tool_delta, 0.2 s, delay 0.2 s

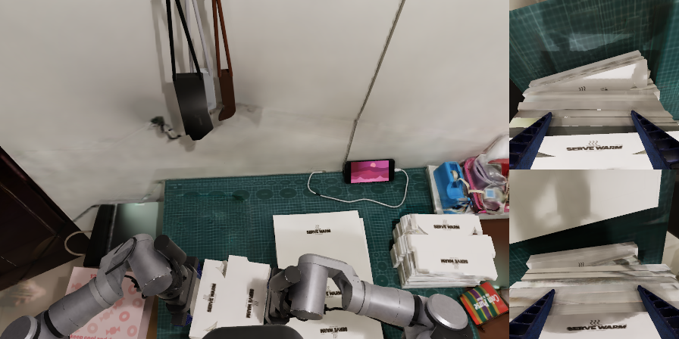R 39 1122 226, -22 97 4, -14 1 -99, 103. L -146 1121 251, 22 98 -3, 14 0 99, 103. Camera 1236, 1 87 50, 100 -1 0

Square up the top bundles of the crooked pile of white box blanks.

R496505499500497500500 L495496501500497501500
